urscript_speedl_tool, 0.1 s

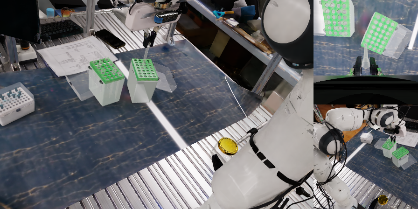R 85 491 789, 0 100 0, 77 0 63, 13. Camera 774, 16 69 71, 97 -23 0

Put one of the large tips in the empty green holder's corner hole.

speedl(in_tool([-0.003, -0.001, 0.026, 0.00, 0.00, 0.00]), a=5)
rq_move(230)
